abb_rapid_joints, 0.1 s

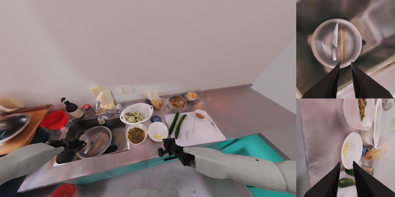R joints -38 -54 90 118 17 -39 6, 420 -58 289, 61 42 -67, 67 18 72, 33. L joints 22 87 -69 -92 74 17 7, 413 574 245, 41 -13 -91, -30 -95 0, 29. Torso joints -205. Base. Camera 153 61 998, 72 1 -69, 1 -100 0
T_ROB_R: MoveAbsJ [-37.9,-54.2,89.9,117.7,17.3,-38.7,6.3], vmax, fine, tool0;
T_ROB_R: g_MoveTo 32.8;
T_ROB_L: MoveAbsJ [21.6,87.1,-68.9,-92.3,74.0,17.3,7.1], vmax, fine, tool0;
T_ROB_L: g_MoveTo 28.8;
Set_torso [-205.0];
Set_base [0.0,0.0,0.0];

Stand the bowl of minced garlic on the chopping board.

T_ROB_R: MoveAbsJ [-37.2,-54.1,90.4,117.7,17.3,-38.7,6.6], vmax, fine, tool0;
T_ROB_R: g_MoveTo 34.1;
T_ROB_L: g_MoveTo 29.5;
